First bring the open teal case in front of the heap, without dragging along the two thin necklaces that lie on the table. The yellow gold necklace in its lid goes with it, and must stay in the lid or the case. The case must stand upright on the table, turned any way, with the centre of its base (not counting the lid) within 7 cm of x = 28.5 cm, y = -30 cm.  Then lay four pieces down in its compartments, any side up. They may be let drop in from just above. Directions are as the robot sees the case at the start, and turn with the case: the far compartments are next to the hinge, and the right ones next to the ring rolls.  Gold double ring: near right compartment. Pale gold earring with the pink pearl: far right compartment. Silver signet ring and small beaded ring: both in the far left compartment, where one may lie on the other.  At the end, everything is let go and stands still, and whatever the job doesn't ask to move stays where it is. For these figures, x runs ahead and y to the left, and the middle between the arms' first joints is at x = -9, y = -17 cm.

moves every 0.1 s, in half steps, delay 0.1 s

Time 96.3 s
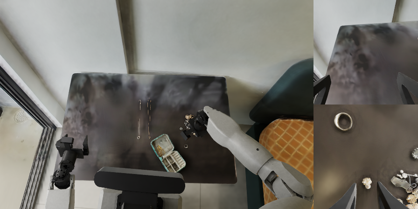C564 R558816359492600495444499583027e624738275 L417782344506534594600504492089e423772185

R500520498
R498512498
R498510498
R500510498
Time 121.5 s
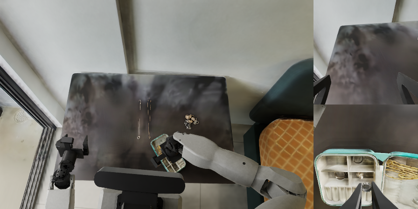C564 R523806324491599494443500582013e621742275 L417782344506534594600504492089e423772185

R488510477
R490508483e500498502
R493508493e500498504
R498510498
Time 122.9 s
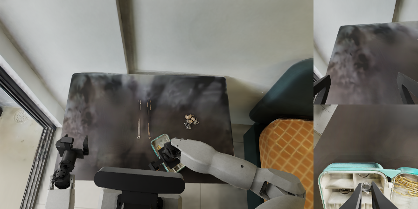C564 R520810320491599495443499582013e621743274 L417782344506534594600504492089e423772185

R502504496
R501508492
R503508490
R501508494
R502508498
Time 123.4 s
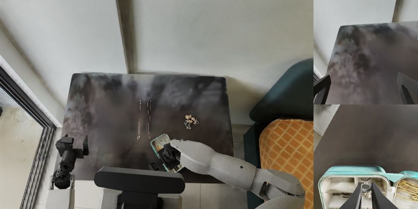C564 R520812319491599495443499582013e621744273 L417782344506534594600504492089e423772185

R500504500
hold
hold
hold
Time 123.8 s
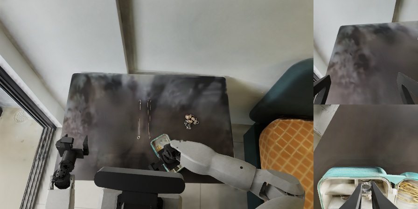C564 R520813319491599495443499582013e621744273 L417782344506534594600504492089e423772185

hold
hold
R502500500500502500514
R502500500500502500511
R500502498500500500509
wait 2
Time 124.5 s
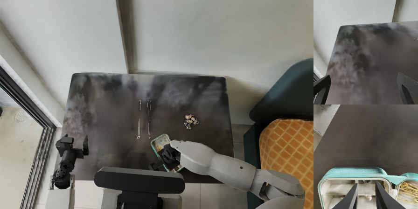C564 R520813319491599495443499582022e621744273 L417782344506534594600504492089e423772185

hold
R500482500
R500464500
R506438503
R513420511
R518422520
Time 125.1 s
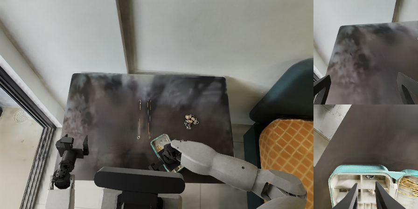C564 R521806317491599493443500582022e622742273 L417782344506534594600504492089e423772185

R520436518
R513468507
R504488500
hold
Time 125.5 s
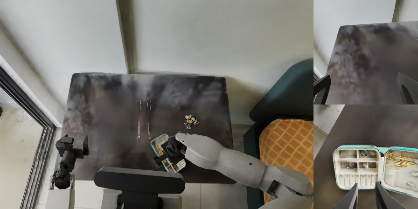C564 R524795322491600496443498582022e625737275 L417782344506534594600504492089e423772185

R498500496
hold
hold
hold
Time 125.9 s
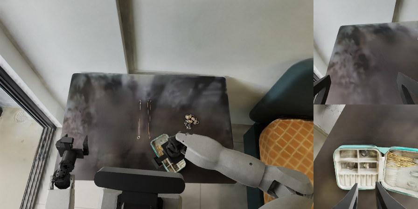C564 R524796322491600496443499582022e625737275 L417782344506534594600504492089e423772185

hold
hold
hold
hold
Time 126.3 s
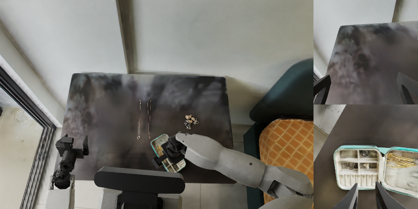C564 R524795321491600496443499582022e625737275 L417782344506534594600504492089e423772185

hold
hold
hold
hold
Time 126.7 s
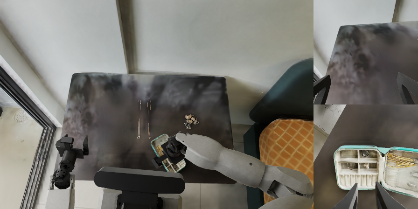C564 R524795321491600496443499582022e625737275 L417782344506534594600504492089e423772185

hold
hold
hold
hold
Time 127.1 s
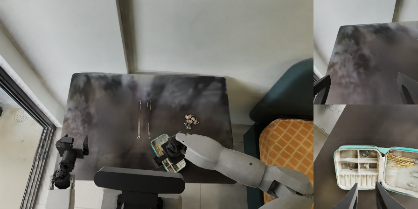C564 R524795321491600496443499582022e625737275 L417782344506534594600504492089e423772185

done
